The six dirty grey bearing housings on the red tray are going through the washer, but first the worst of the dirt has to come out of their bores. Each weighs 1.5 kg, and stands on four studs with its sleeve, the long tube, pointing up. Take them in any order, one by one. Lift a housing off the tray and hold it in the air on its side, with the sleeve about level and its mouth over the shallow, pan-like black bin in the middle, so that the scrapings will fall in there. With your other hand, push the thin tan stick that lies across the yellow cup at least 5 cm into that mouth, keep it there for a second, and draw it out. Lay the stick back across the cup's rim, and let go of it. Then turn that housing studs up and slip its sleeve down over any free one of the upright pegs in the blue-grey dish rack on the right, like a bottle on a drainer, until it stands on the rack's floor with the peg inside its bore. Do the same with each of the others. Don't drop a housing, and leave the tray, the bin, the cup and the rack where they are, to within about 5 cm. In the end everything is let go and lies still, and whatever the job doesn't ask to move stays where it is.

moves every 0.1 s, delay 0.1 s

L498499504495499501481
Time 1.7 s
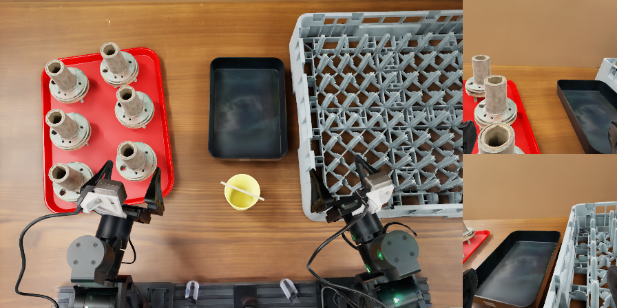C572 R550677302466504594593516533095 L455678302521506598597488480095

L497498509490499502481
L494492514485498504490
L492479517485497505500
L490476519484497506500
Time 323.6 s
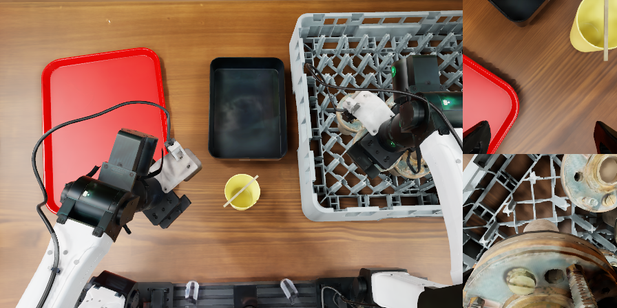C572 R569680311499599515573491568093 L473686292531592526567498425075

R506502499494500497490
R505502499495500498490
R504501499497500498490
R502500499
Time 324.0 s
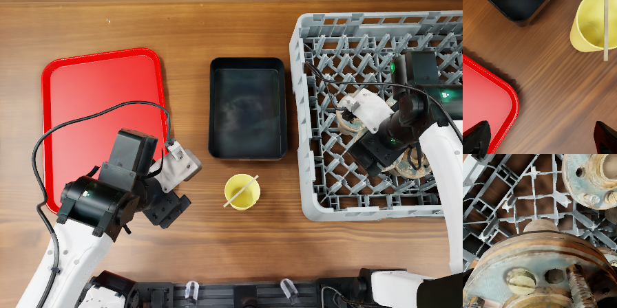C572 R570680311500599511573493568093 L473686292531592526567498425075

hold
hold
hold
hold
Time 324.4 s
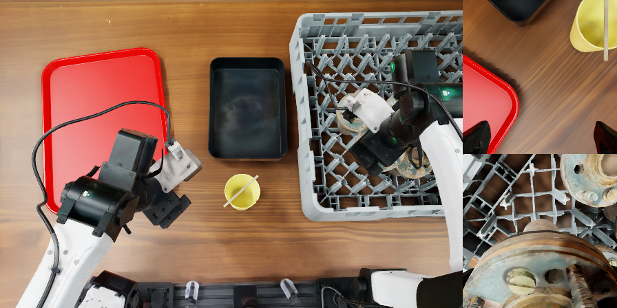C572 R570680311501599510572492569093 L473686292531592526567498425076

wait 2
R500504501499500500490
R500508502497500500490
R500512502495500500490
R500513502495500500490
R500513502495500500490
R500513502495500500490
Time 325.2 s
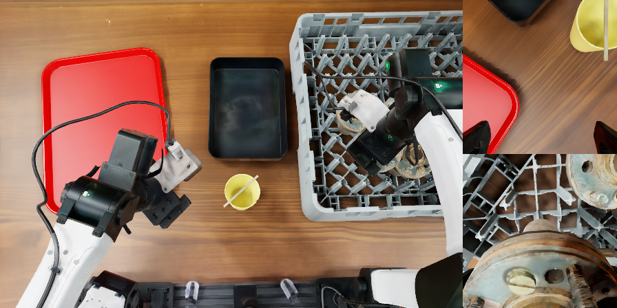C572 R570684311501600504572496569093 L473686292531592526567498425076

R500514502494500500490
R500514502494500500490
R500514502495500500490
R500514501495500500490
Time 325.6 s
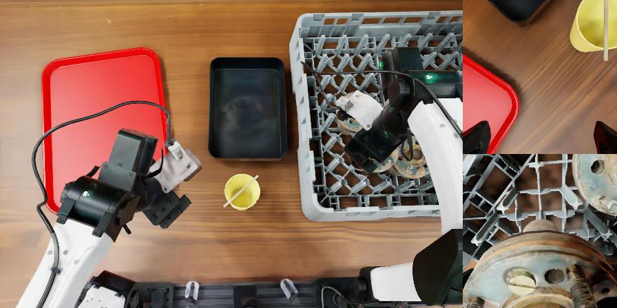C572 R570688312501600498572501569093 L473686292531592526567498425076

R500514501495500500490
R500515500494501500490
R500519498497500500490
R500521497500500500490
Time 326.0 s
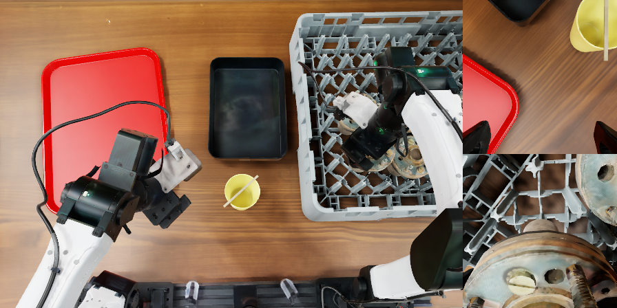C572 R570692313501600493572504569093 L473686292531592526567498425076

R500518493
R501521488498500500490
R501520488499500500490
R501522488500500500490
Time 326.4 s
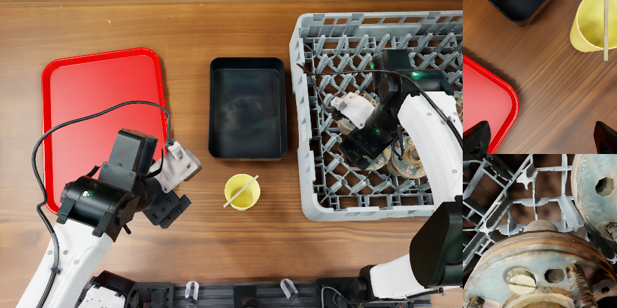C572 R570696315501600495572503569093 L473686292531592526567498425076

R501518487
R501515487
R500512487500500501490
R500512487501500501490
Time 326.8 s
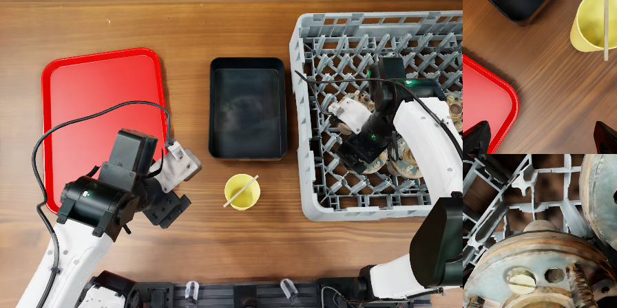C572 R570701314501600496572502569093 L473686292531592526567498425076

R501512487
R501509487
R500507487
R500507487
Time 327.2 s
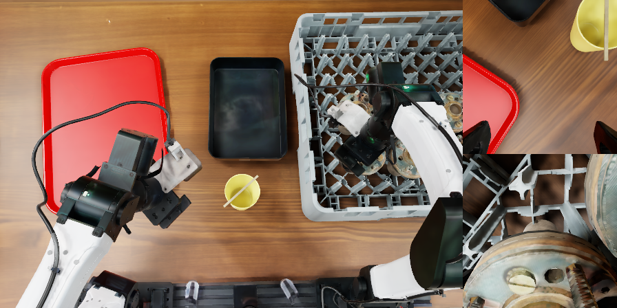C572 R570703314501600498572501569093 L473686292531592526567498425076

R501506487
R501506487
R501506487
R500506487
R500506488
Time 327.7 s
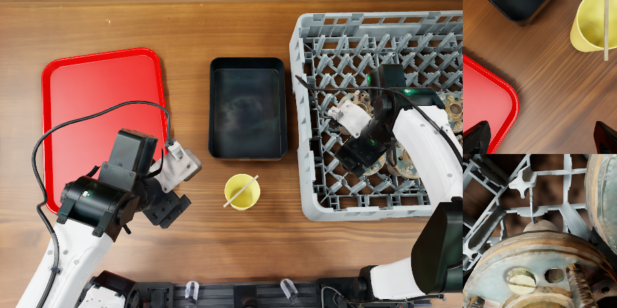C572 R570704314500600500572500569093 L473686292531592526567498425076

R500506489497501500490
R500505492497501500490
R500504493497501500490
R499503496
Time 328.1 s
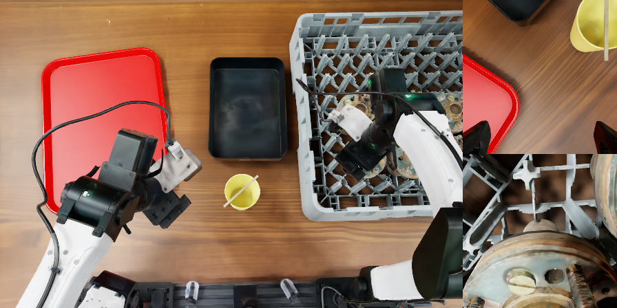C572 R571704313500600501572499569093 L473686292531592526567498425076

R499503496
R499503496
R499503497
R499503497
R499503497
R500503497
R499503497
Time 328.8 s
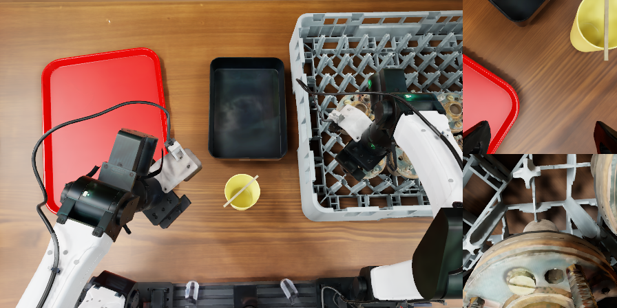C572 R571704313500600500573499569093 L473686292531592526567498425076

R499503498
R500503498
R500503498
R500502498
R500502498
R500502498
R500502498
R500502498
R500502498
R500502498499499500514
R500502498
R500502498
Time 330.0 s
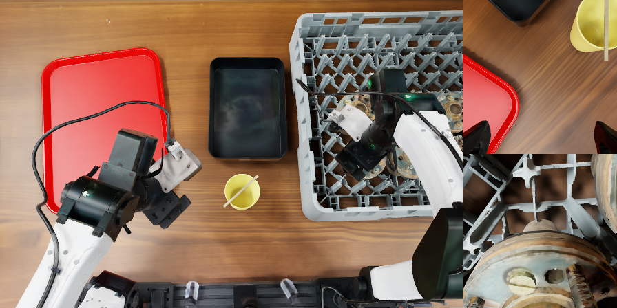C572 R571704312501600500573499568094 L473686292531592526567498425076

R498501502
R497500503
R497500503
R497491504504500502500
R497483506508500501500
R497470507513500501500
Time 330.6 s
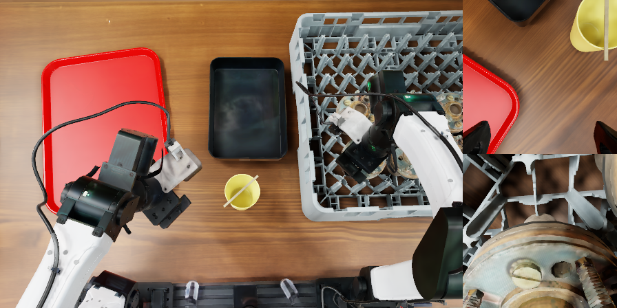C572 R572704311502600499573499568094 L473686292531592526567498425076

R498459508518500501500
R499451506522500501500
R500448505523500500500
R500456503520500500500
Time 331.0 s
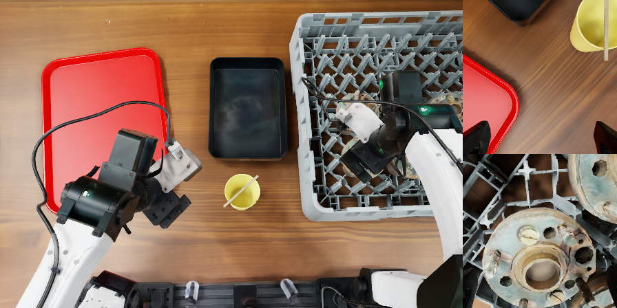C572 R571692312501599516573488567095 L473686292531592526567498425076

R501465502516500500500
R501479503509500499500
R501489504505500499500
R501494504503500499500
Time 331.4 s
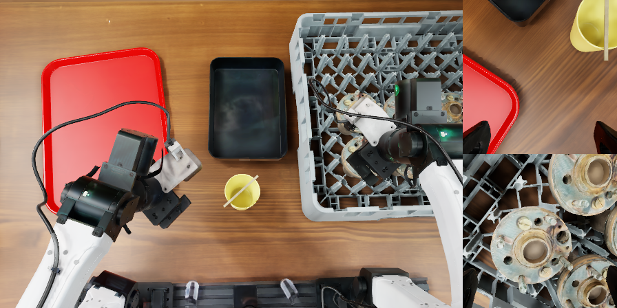C572 R571683311501596530573479565095 L473686292531592526567498425076

R502494505503500499500
R502494505503500499500
R501494505503500499500
R501494505503500499500
R501494505503500499500
R502494505503500499500
R502494504503500499500
R502495504
R501495503
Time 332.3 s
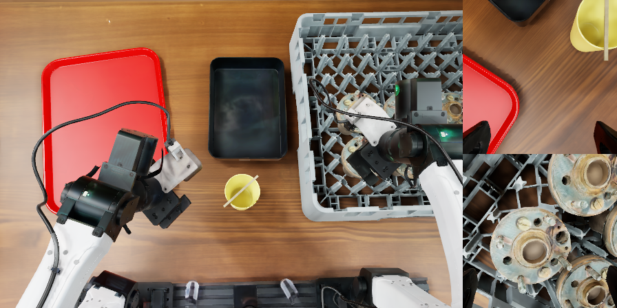C572 R571683311501595530573479565095 L473686292531592526567498425076

R501496503
R501496502
R501497502
R500499501
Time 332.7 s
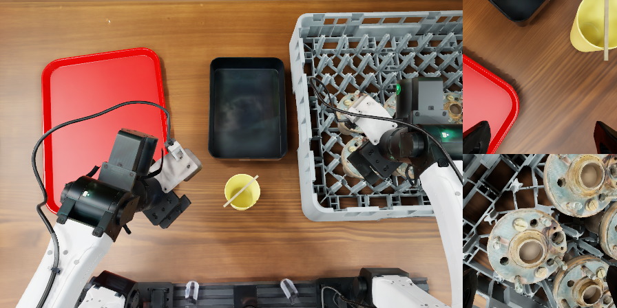C572 R571682312501595532573477565095 L473686292531592526567498425076

hold
hold
hold
hold
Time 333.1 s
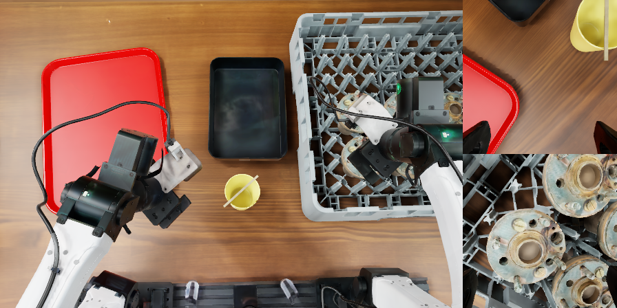C572 R571682312501595532572477565095 L473686292531592526567498425076

hold
hold
hold
hold
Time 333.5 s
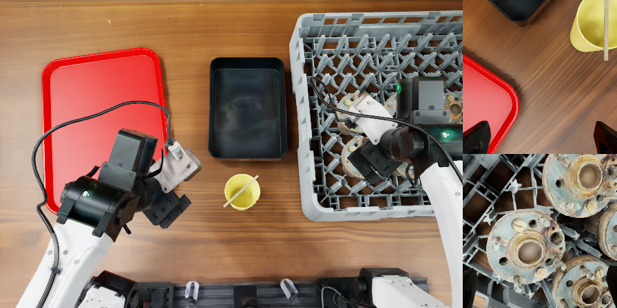C572 R571682312501595532572477565095 L473686292531592526567498425076

hold
hold
hold
hold
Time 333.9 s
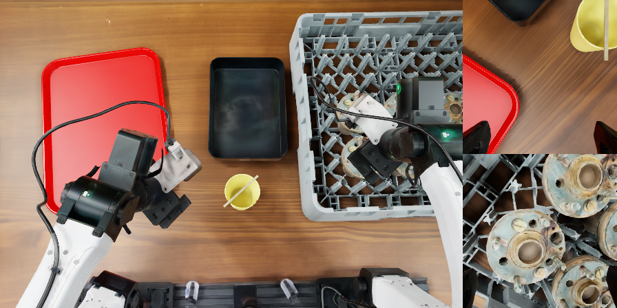C572 R571682312501595532572477565095 L473686292531592526567498425076

done
